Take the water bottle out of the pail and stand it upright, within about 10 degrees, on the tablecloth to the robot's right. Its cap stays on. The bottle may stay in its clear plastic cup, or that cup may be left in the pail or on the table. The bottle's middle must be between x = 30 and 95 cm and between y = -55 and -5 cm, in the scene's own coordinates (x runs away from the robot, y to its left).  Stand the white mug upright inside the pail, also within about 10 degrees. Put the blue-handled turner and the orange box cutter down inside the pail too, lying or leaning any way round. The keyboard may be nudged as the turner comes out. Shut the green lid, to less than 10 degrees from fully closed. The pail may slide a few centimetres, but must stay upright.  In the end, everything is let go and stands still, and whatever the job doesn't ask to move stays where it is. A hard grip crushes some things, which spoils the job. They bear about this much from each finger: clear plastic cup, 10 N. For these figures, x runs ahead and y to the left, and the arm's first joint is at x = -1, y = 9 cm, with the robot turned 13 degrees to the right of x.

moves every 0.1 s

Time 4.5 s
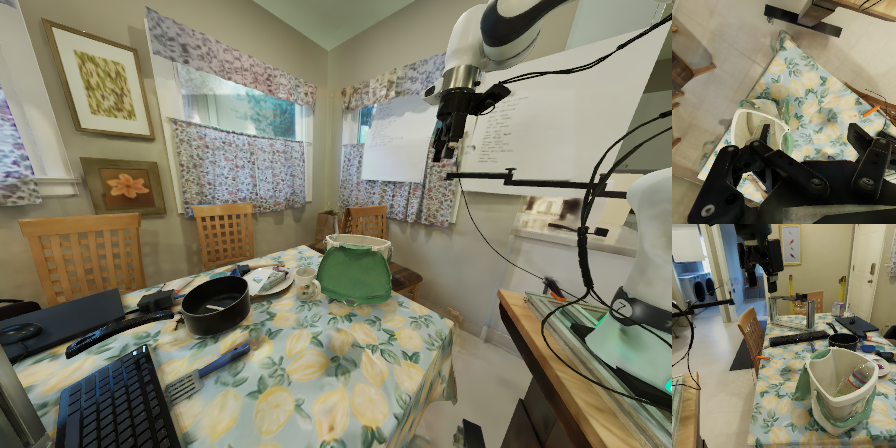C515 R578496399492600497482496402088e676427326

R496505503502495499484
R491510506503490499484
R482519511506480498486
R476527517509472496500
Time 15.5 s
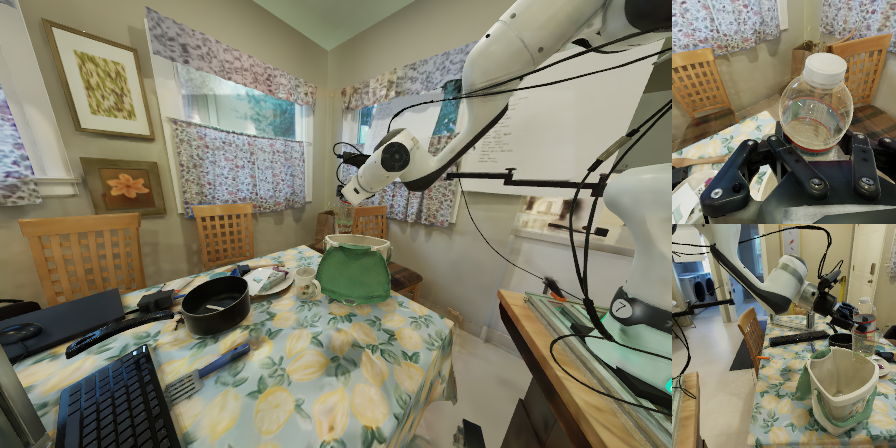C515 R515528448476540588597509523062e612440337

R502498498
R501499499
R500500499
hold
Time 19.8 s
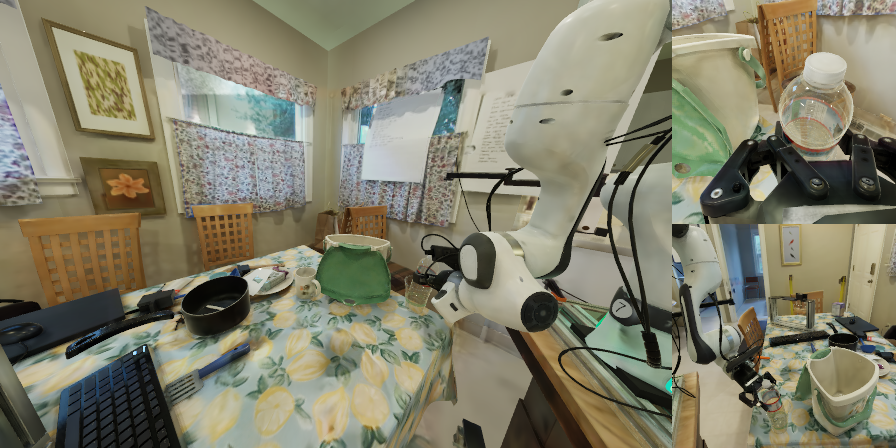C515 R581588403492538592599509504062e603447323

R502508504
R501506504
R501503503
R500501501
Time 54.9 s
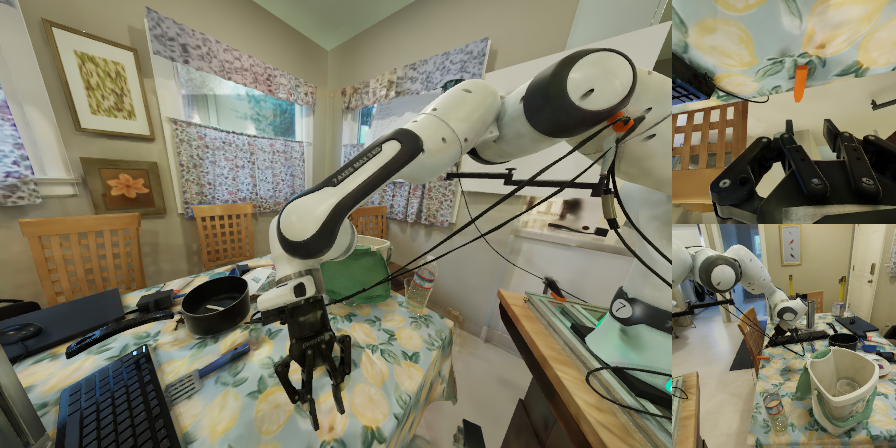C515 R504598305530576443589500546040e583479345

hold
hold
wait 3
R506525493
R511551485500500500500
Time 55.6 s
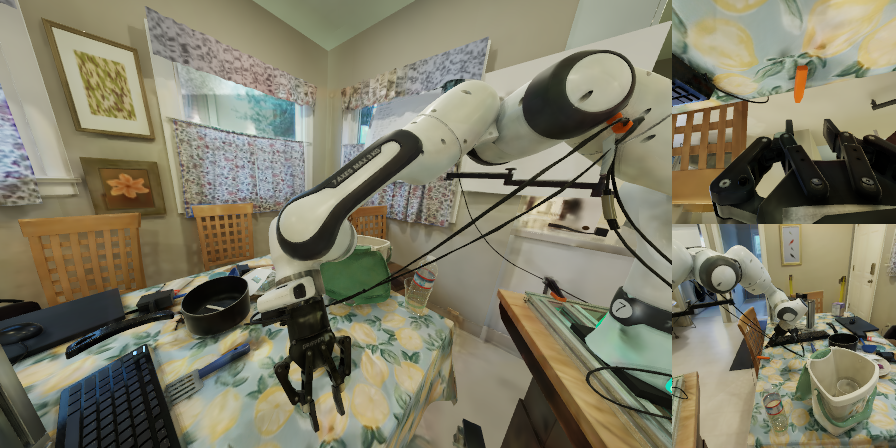C515 R504600305531576442589499546040e583481345

R510560485
R507561487
R502547492
R496534496500499504500
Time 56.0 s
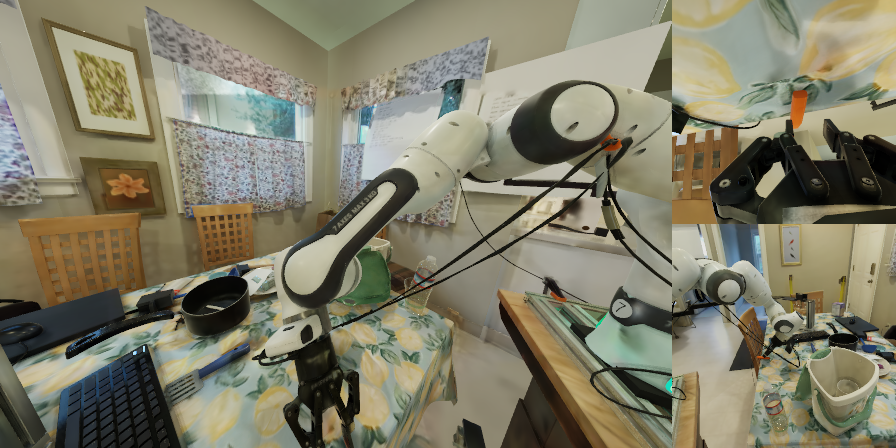C515 R509616301533575443589497546040e580489344

R492522499500499504500
R491516500500499504500
R492512499500499504500
R493510499500499504500
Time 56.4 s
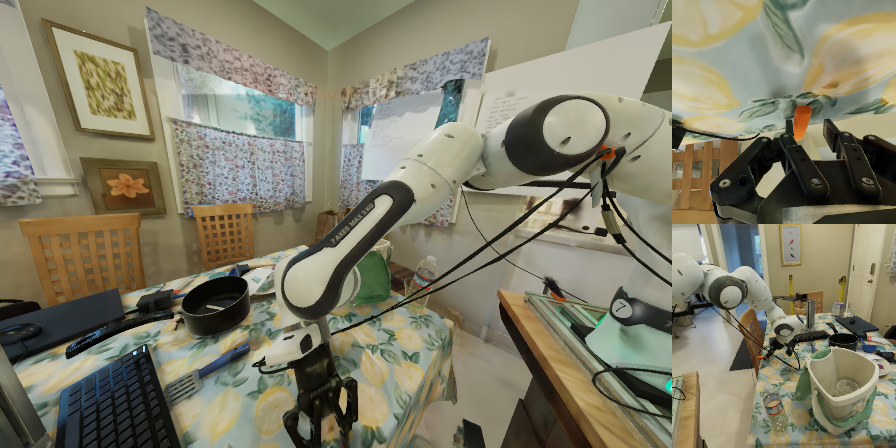C515 R508620301532575443589497546040e579493344

R494508499500499504500
R494506499500499503500
R495505499500500503500
R495505498500500503500
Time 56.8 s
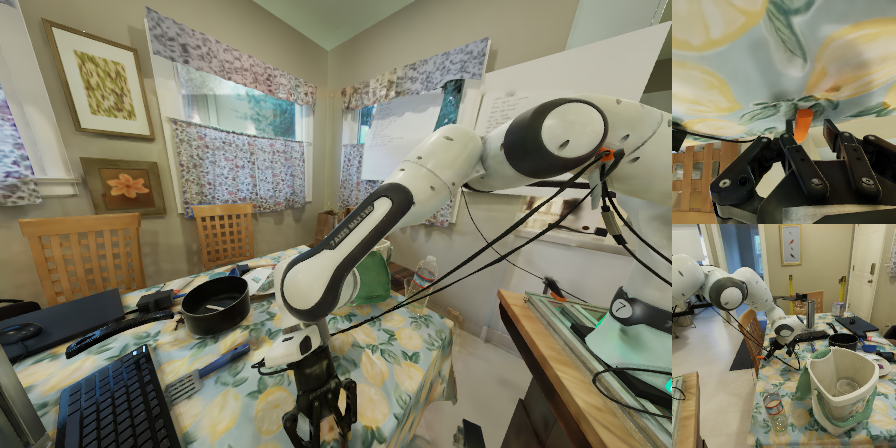C515 R508621301532575443589497546040e579494344

R496504498500499503500
R496504498
R497503499
R498502500
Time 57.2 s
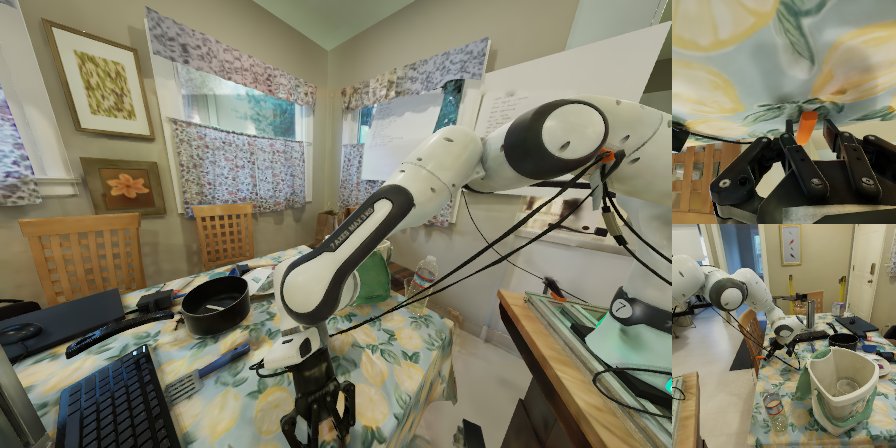C515 R507622301531576443588499547040e579494343

hold
hold
hold
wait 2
R501500500500501500460
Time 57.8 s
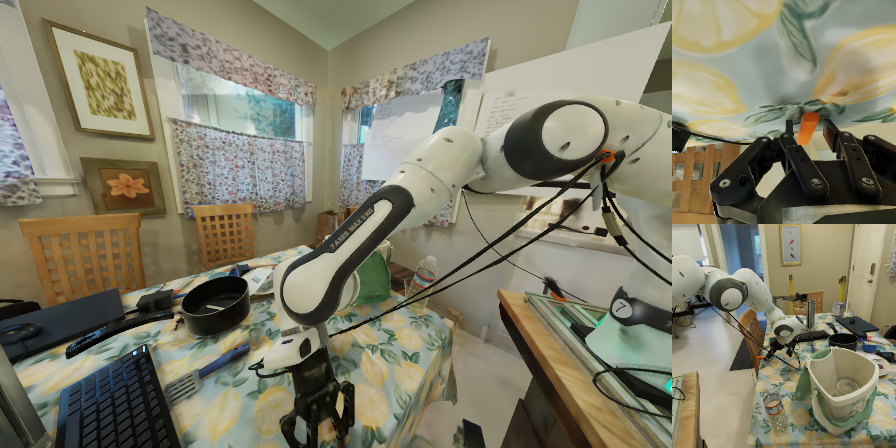C515 R506622301530576443588500547039e579494343

R501500500500501500460
R501500500500501500463
R503500501500500499473
R503500501500500499483
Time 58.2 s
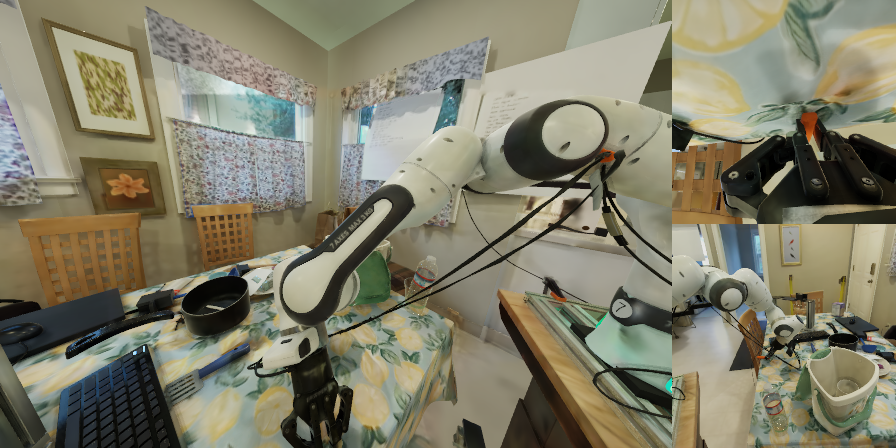C515 R506622301530576443588500547017e579494343

R503500501500500499484
R503492501500500499484
R503484501
R504465504502502499490
R504446507503504499490
R507428520509512499490
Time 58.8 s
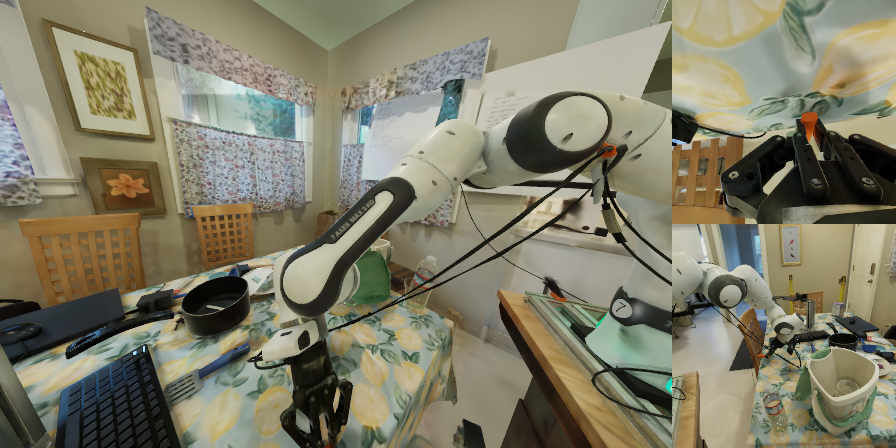C515 R505617302529577444589500545016e581489344

R510417532514520499490
R515413542519527498490
R521414548521530498490
R525416550522533498490
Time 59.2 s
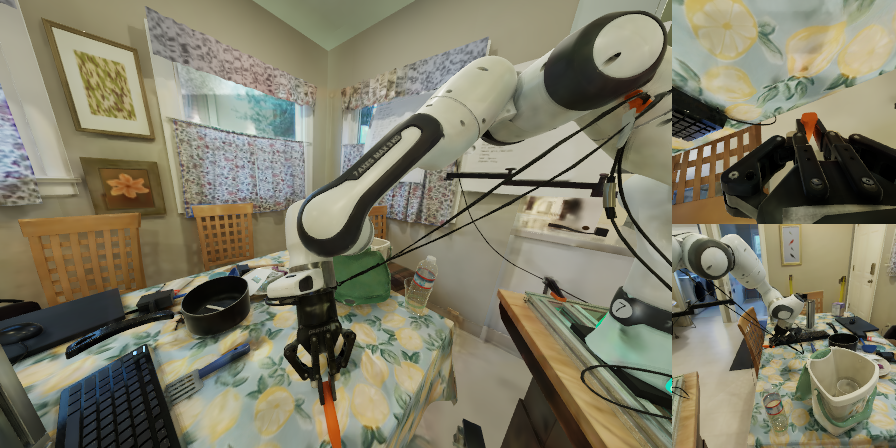C515 R503596315517586452597494523016e589468344

R527418550522534498490
R527420549523534498490
R526421549523534499490
R524424549524534499490
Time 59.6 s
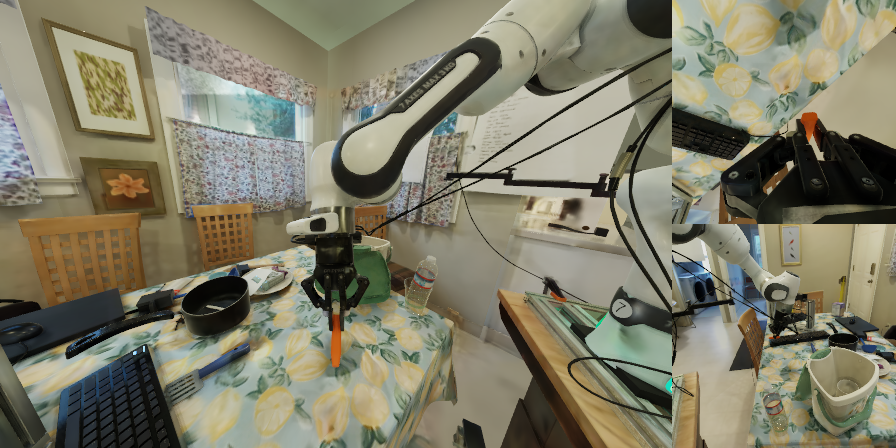C515 R506574331505595469599491490016e603448340

R524425550524534499490
R525432555522533498490
R526438560521532498490
R531450566518530495490
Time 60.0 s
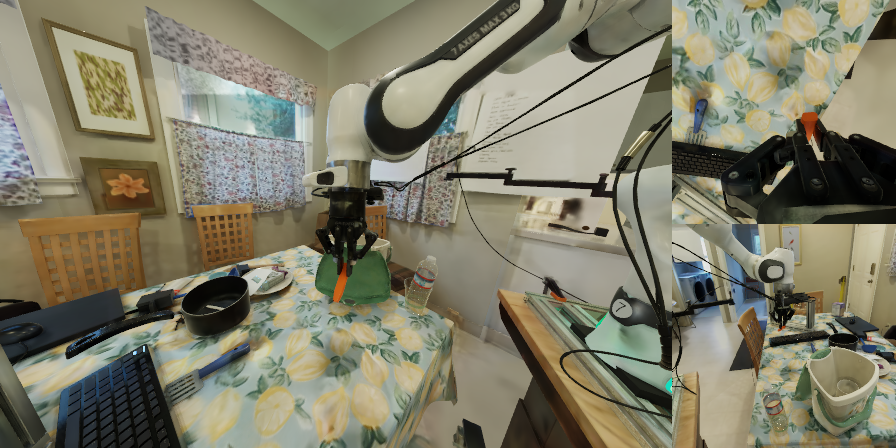C515 R510555349500600491591496459016e615438336

R534460571516529493490
R536473573513527492490
R535482575511525491490
R534488575509523490490
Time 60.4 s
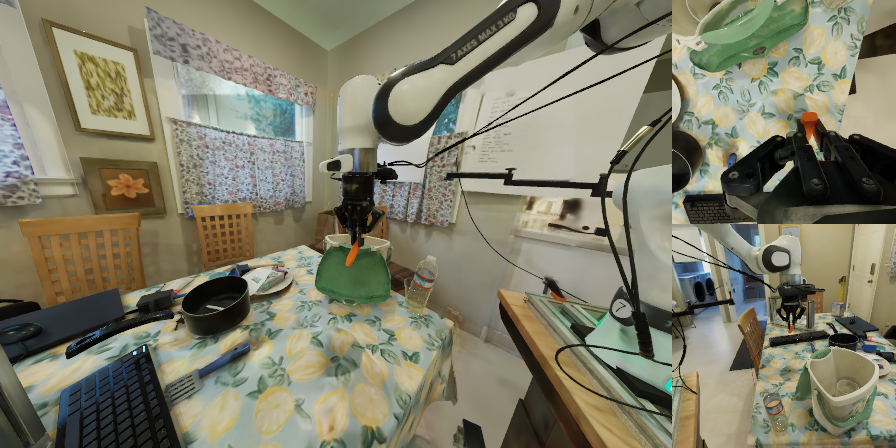C515 R520549372507600504578497437016e620435338

R532490576508522490490
R528492577508521490490
R526494578508521490490
R524496578509521490490
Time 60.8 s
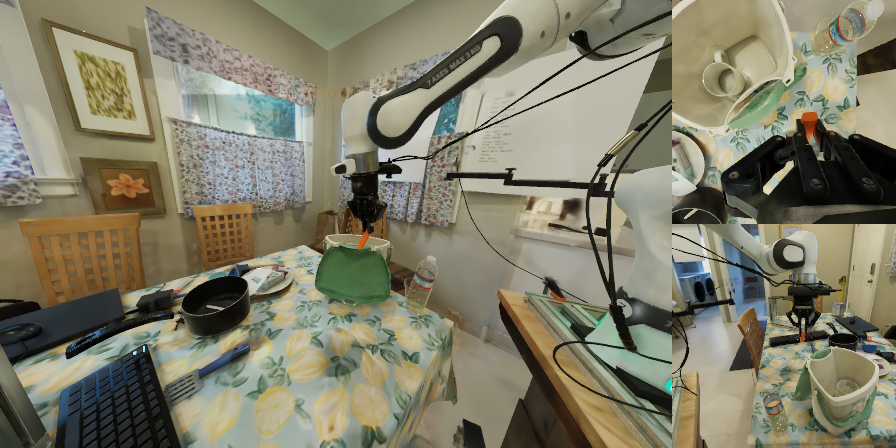C515 R530547396517598510564496423016e619437342

R523496578509521489490
R522496579509521489490
R522495579508521489490
R519495573508519490490
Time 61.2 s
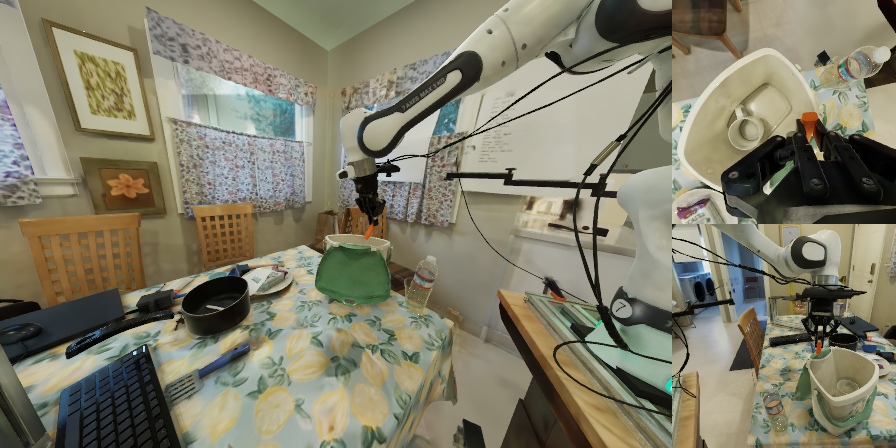C515 R538547417528595513550497414016e614441348

R516495566507518491490
R510495551506514493490
R505495538505512494490
R500494522504508496490
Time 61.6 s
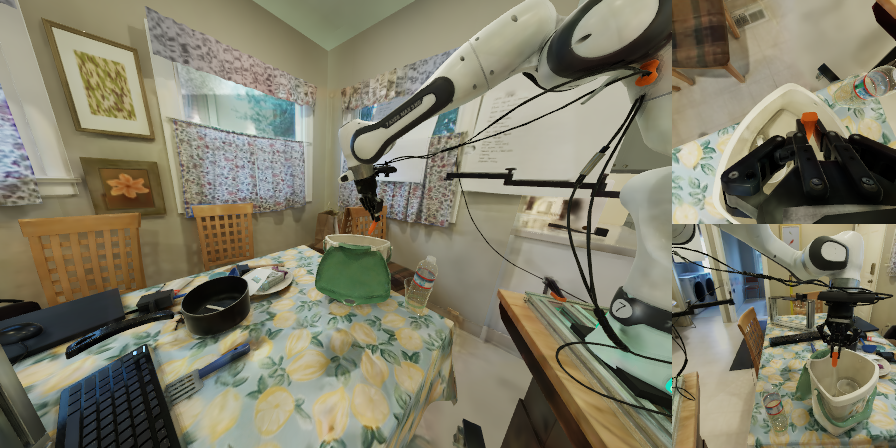C515 R544548435536592514537499407016e608448354

R498493511503506497490
R497492504502504498490
R498491501502503498490
R499491501502503499490
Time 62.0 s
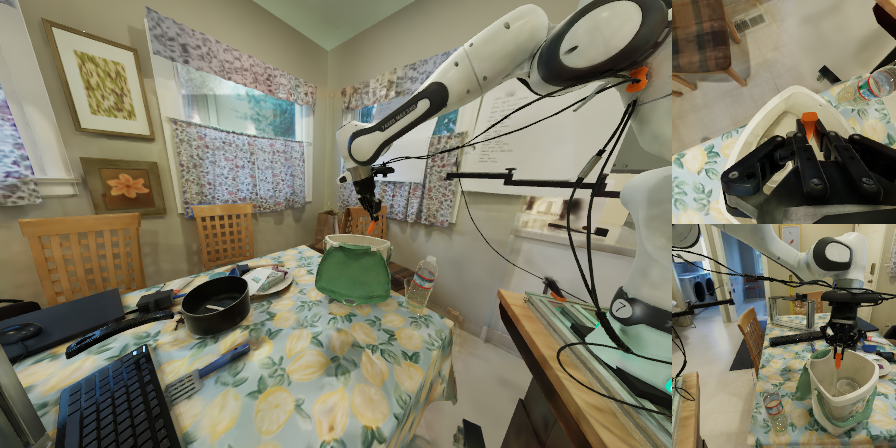C515 R544548437538591514536500407016e606450355

R499491501501503499490
R499493500
R499495500
hold
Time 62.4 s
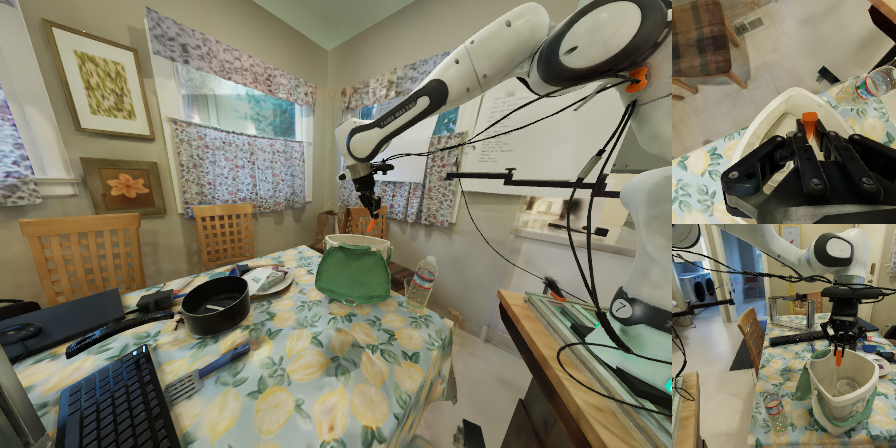C515 R543546437539591514534500406016e606450355

hold
hold
hold
hold
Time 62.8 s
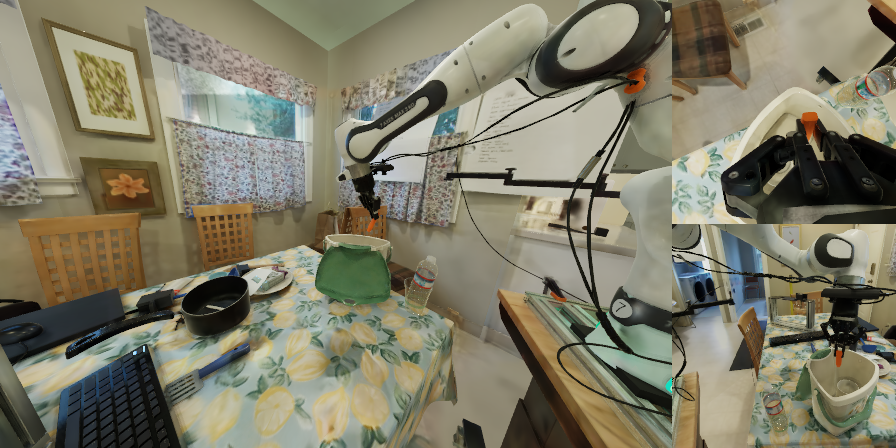C515 R543546437539591514534500406016e605450355

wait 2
R495511499499500504490
R491523498497500508490
R488547498496500511490
R487567497495500513490
R493581497495500510490
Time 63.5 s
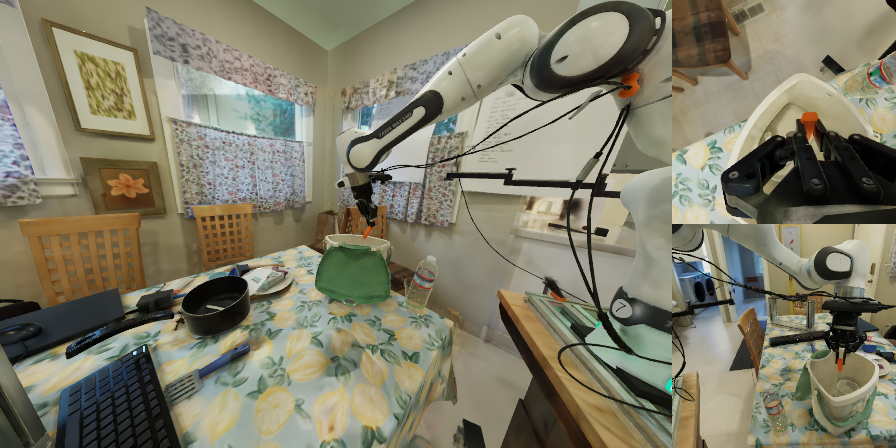C515 R540557438533594513534501406016e604453356

R496586496496499508490
R498587496497499506490
R497585495497500505490
R496576495497500504490
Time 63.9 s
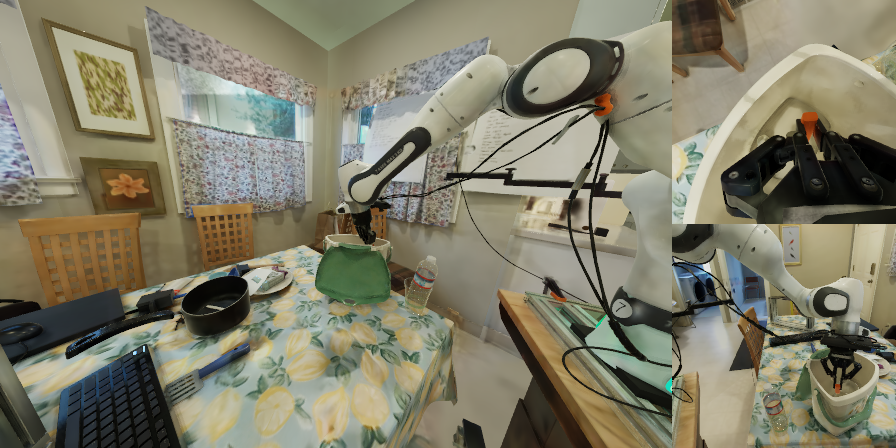C515 R541582438531594512535501406016e598461360

R496569495498501504490
R495557497498501505490
R493548498498502505490
R492537499498502505490
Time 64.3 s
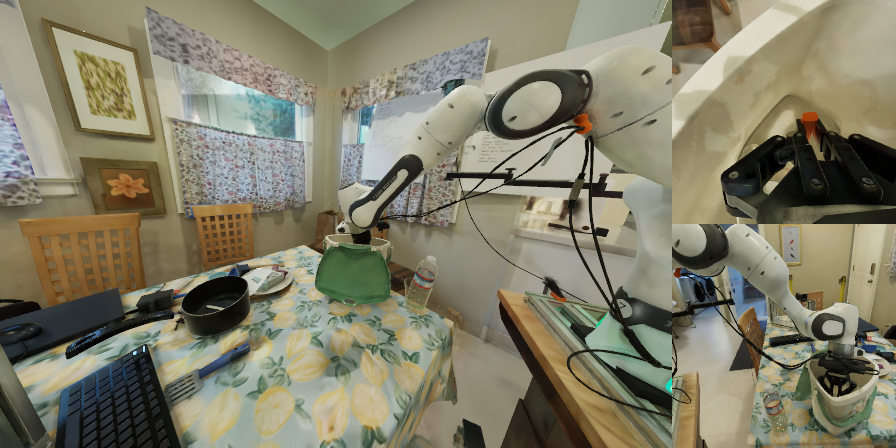C515 R542600437531594512536500407016e594469362

R491530500498502505490
R491522500498502505490
R491517499498502505490
R492511499498502505490
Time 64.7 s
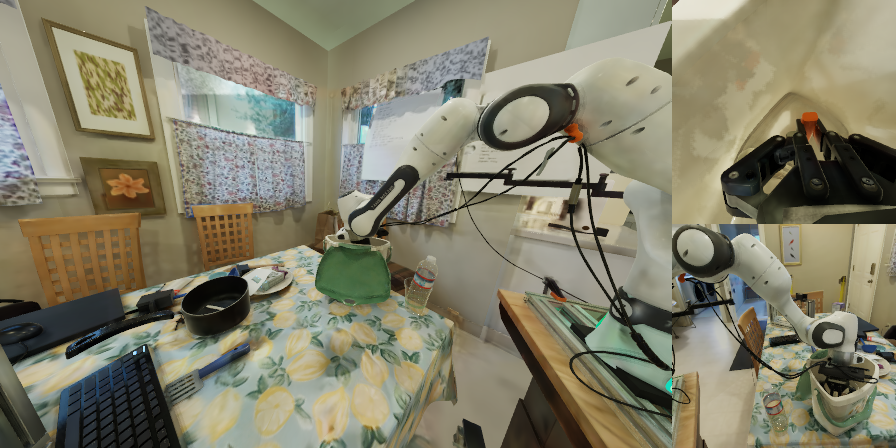C515 R541606437531594512536500407016e593473364

R492507498498502505490
R492504498498502505490
R493504498498502505490
R493504498498502505490
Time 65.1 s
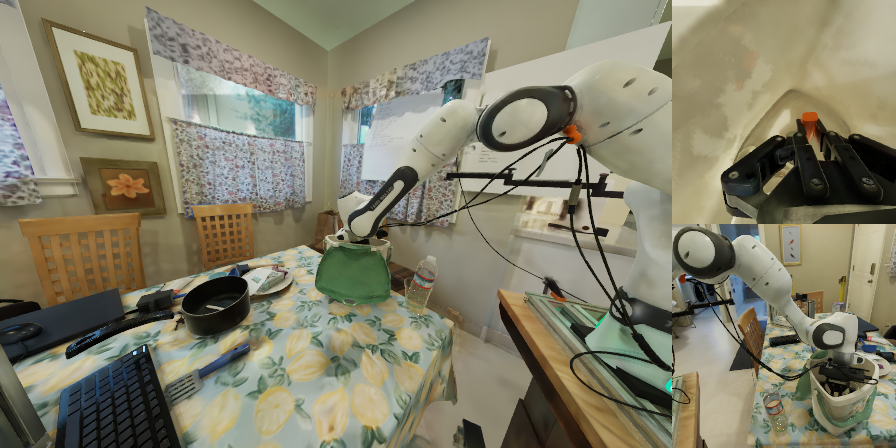C515 R541607437530595512535500407016e592474364

R496503498498502504490
R498502499
hold
hold
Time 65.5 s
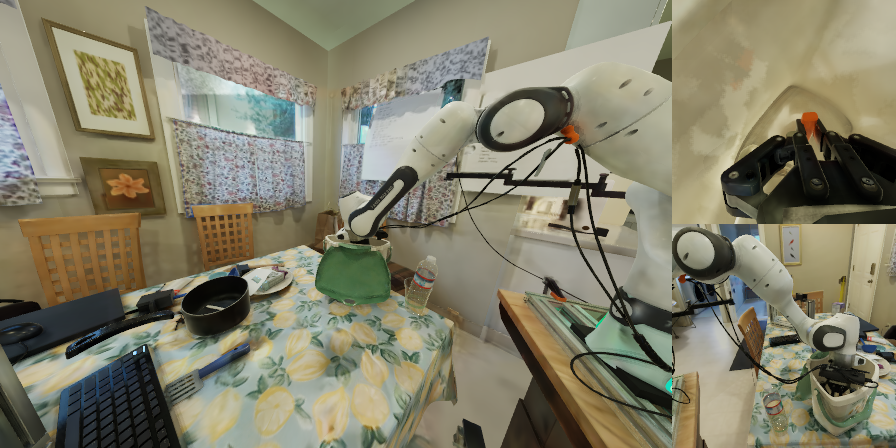C515 R540608437527596510533500406016e593474366

R500499498
R500499498
hold
hold
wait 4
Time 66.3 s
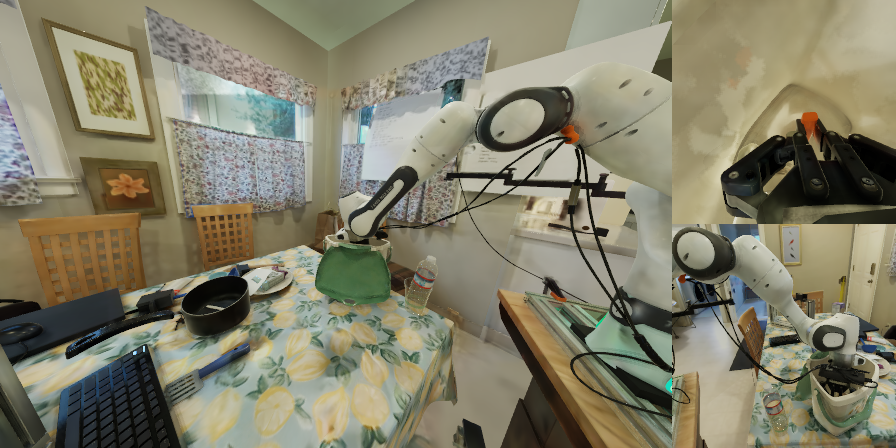C515 R539608437527596509533500406016e593474366

R501498499501499499514
R501498499501499499514
R501498500501499499514
R502498501501500499506
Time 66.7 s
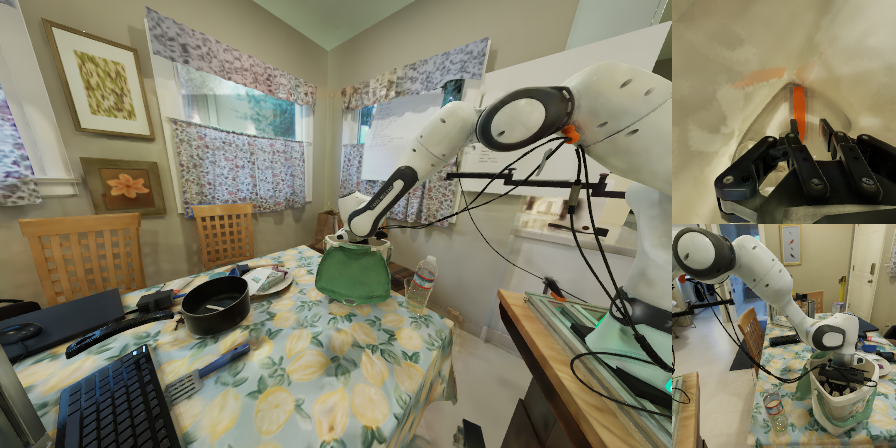C515 R539608436527596510534500406030e593474365

R503486502
R503474502
R503450500
R505431497
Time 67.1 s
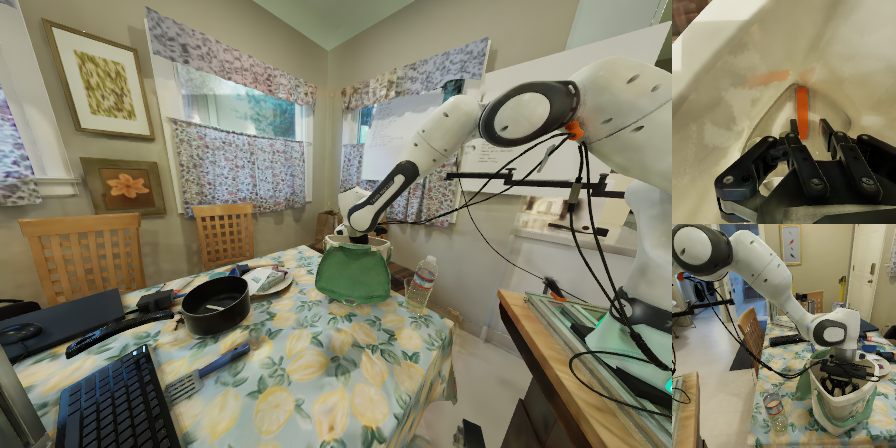C515 R538601438526596511533502406030e594471364

R506417495
R508411494499499499500
R503412487498497501500
R499417481497495504500
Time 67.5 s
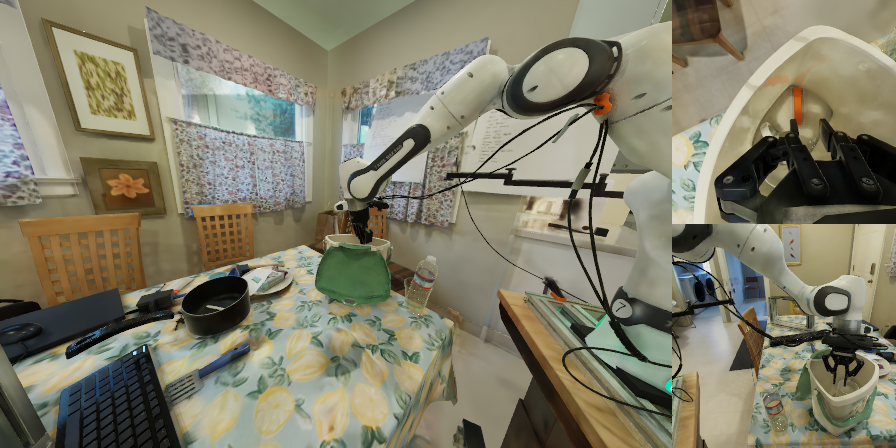C515 R536576437523597510533502406030e601458360

R491424472497493508500
R484430464496492511500
R474443452494491513500
R466454443492491515500
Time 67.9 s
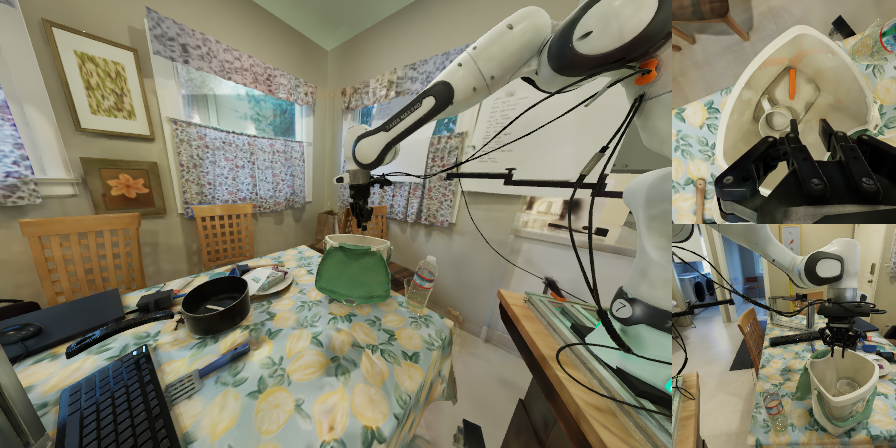C515 R528554428511599509540504408030e610447355

R459473437491491515500
R453487435492491515500
R450498436492491515500
R449503437492491515500
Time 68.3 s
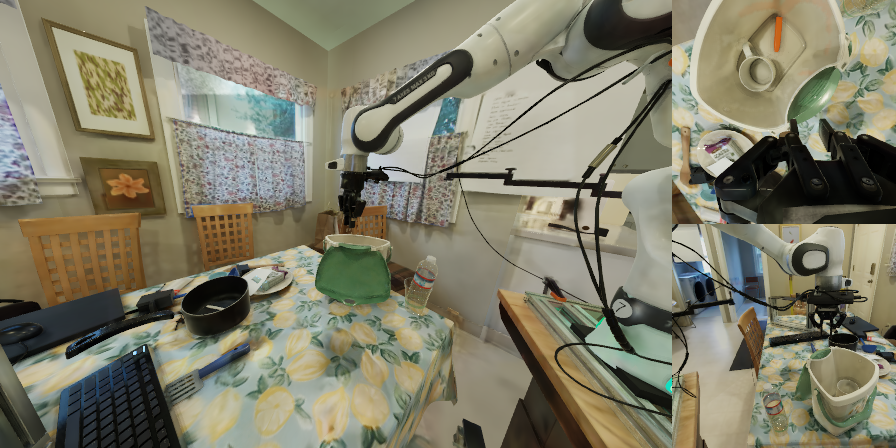C515 R513549409495600501547503412030e613442350

R448504439492492515500
R448503440493492515500
R447501441493492515500
R445502441493492515500
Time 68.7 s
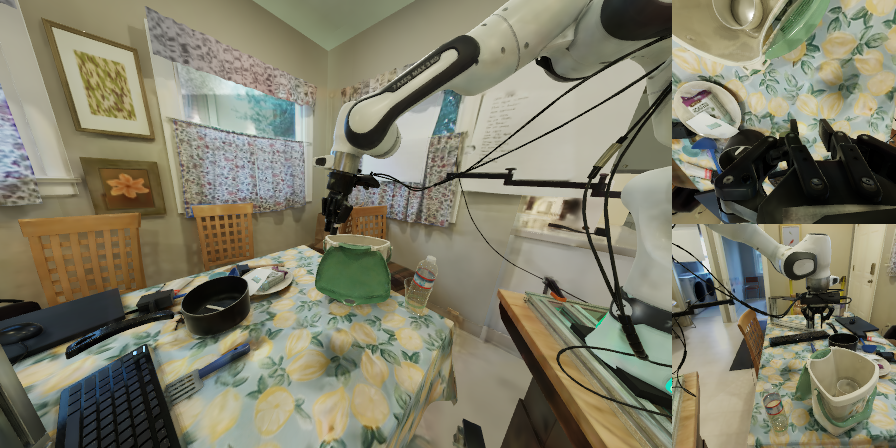C515 R497549389481598492553504415030e612442348

R444503441492492515500
R442505442492492515500
R441508443492492515500
R438509444493492516500
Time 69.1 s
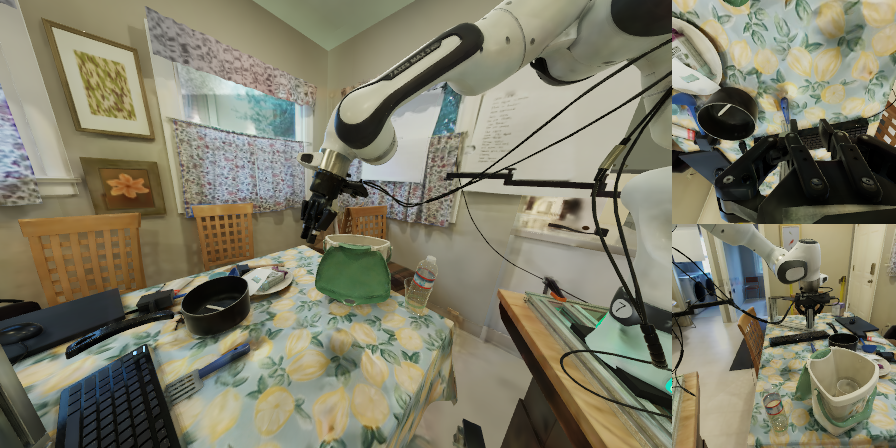C515 R482549370467593483559506419030e608445346

R435517448493492516500
R432525452492492516500
R434542463493493515500
R435555473493494514500
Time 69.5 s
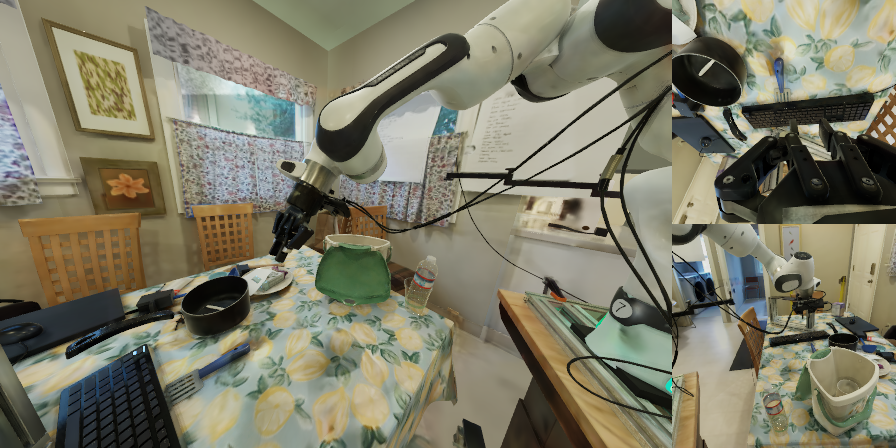C515 R467555353456586474564510424030e601452347

R441568488493495513500
R446576499494496512500
R450579508494497511500
R452579512494497511500
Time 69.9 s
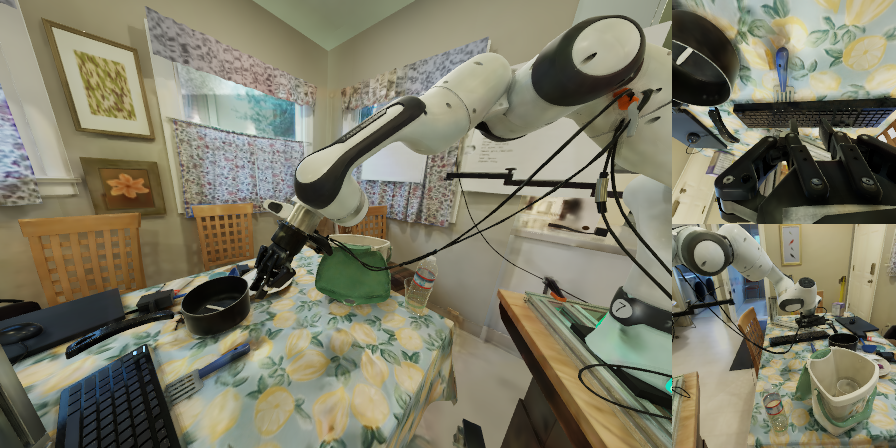C515 R457577350451582468567512427030e590470352

R455571512494498510500
R457563512495499510500
R462547510496500509500
R466535509497500508500
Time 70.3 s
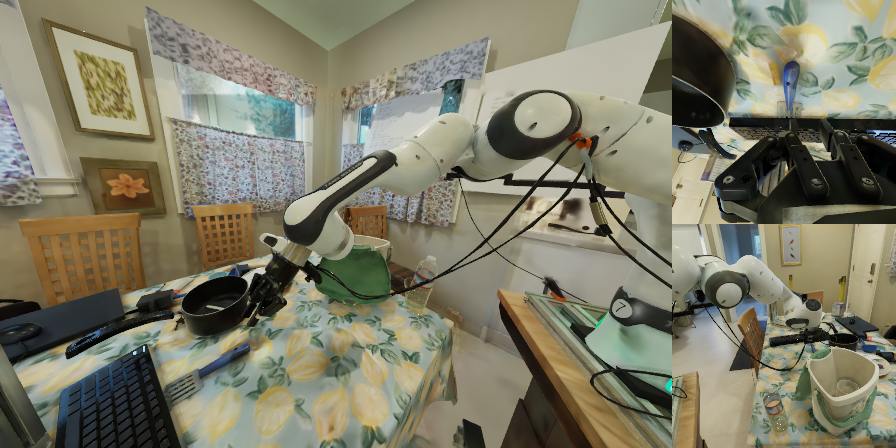C515 R450596351448578464569513428030e584489355

R473519508497500507500
R479508507498500506500
R484502505499500504500
R488499504499500503500
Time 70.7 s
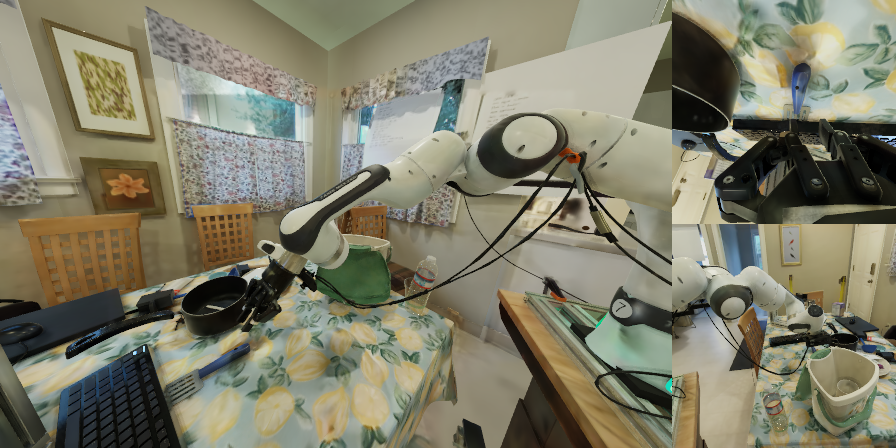C515 R446599352446576464568514428030e582496356

R490499504
R492501503
R493503502
R496503502
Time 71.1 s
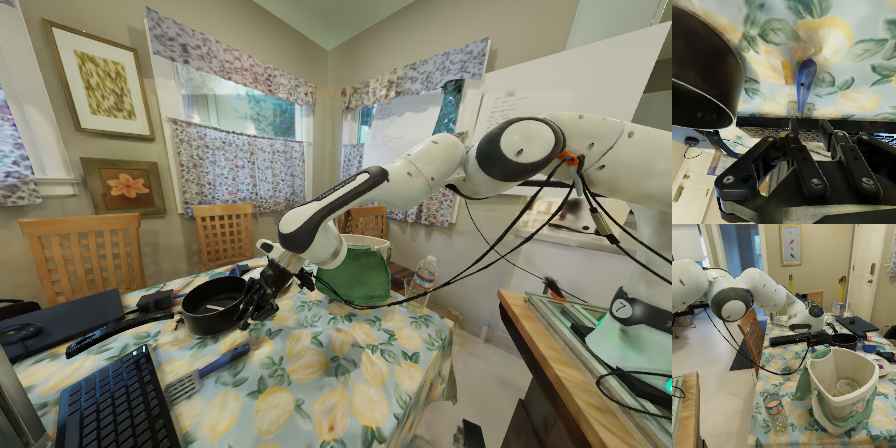C515 R444599353444575463567515428030e582498356

R498502501
hold
hold
R501498500
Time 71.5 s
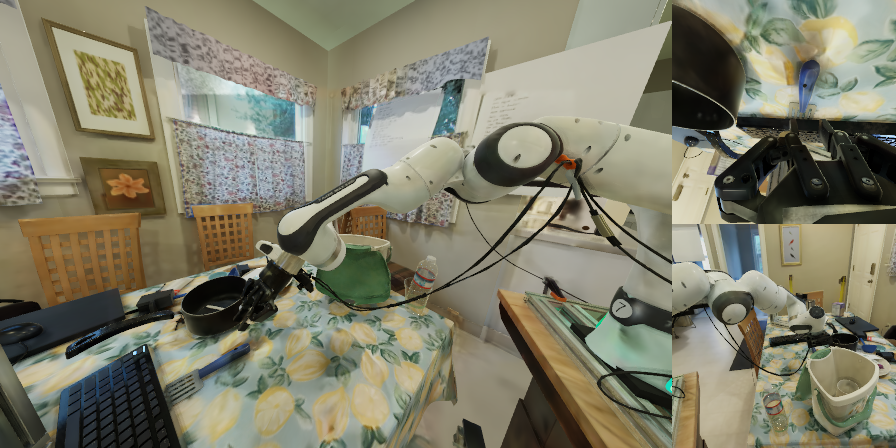C515 R443600353444574463568515428030e582500356

R501498500
hold
hold
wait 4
R500512498500500500512
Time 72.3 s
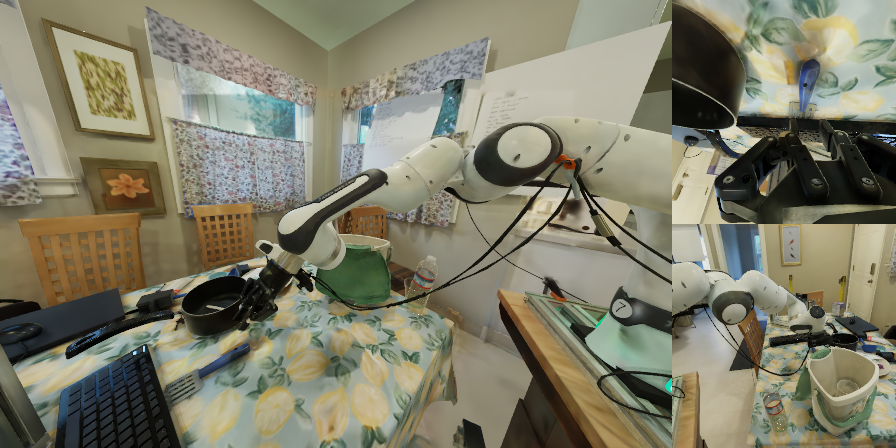C515 R443600353444574463568515428031e582500356

R498524497500500500512
R496536496500500500509
R493541497501500501500
R491534498
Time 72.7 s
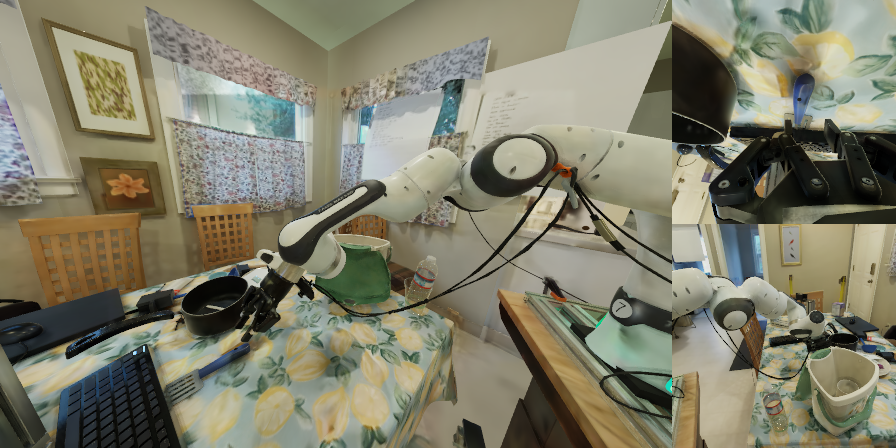C515 R444608352446575462569514429042e581505355

R489530498
R489524499
R489519499
R490517500
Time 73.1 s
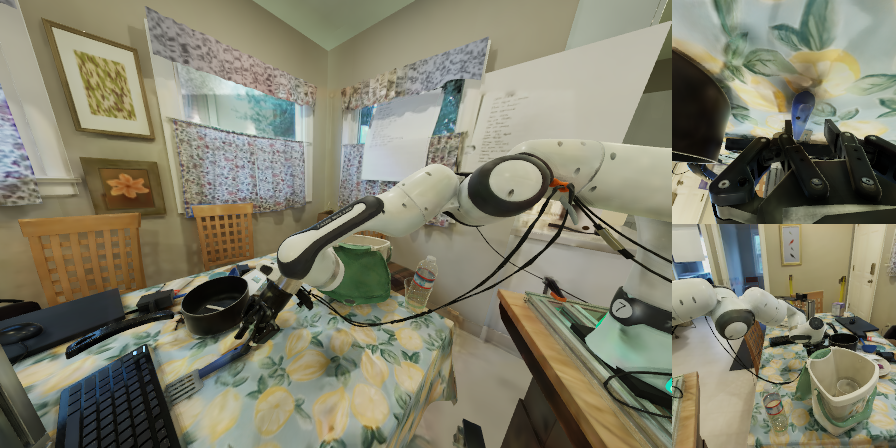C515 R444615351445575462569514429042e581513353

R491516500
R492514500
R493511499
R493510499
